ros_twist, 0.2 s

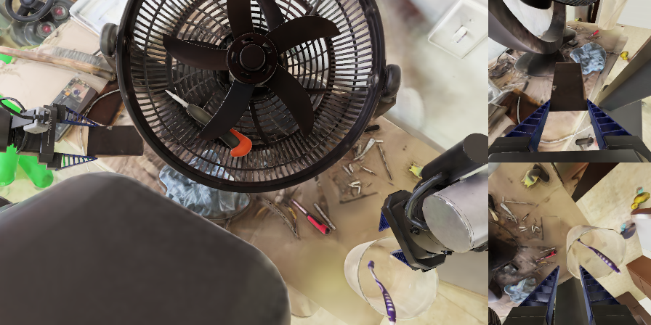R 279 -281 190, -7 -8 -99, -64 -76 11, 42. L 184 334 84, 42 -74 -53, -87 -50 0, 72. Camera 150 -57 868, 19 10 -98, 48 -88 0

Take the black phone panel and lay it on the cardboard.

right_twist: {linear: {x: 0.000, y: -0.002, z: -0.003}, angular: {x: 0.00, y: 0.00, z: 0.00}}
right_gripper: {position: 0.041}
left_twist: {linear: {x: 0.009, y: -0.002, z: -0.031}, angular: {x: 0.00, y: 0.00, z: 0.00}}
left_gripper: {position: 0.031}
